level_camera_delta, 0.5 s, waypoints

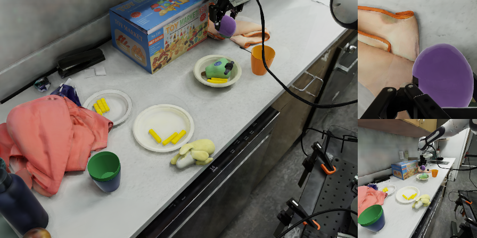R 155 726 1051, -1 100 2, -83 1 -56, 63. Camera 802, -1 77 64, 100 1 0

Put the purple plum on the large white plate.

R410484316497501499460
